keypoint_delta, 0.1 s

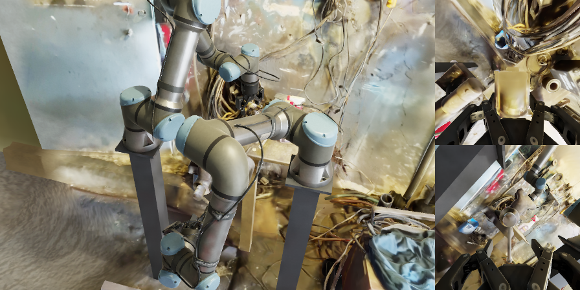R -58 1209 1007, 32 0 95, 62 -75 -21, 88. L 148 1098 1505, 5 100 3, 83 -6 55, 74. Camera 1243, 0 66 76, 100 0 0

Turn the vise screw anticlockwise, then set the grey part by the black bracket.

R500500500 L518546532470499487543498523
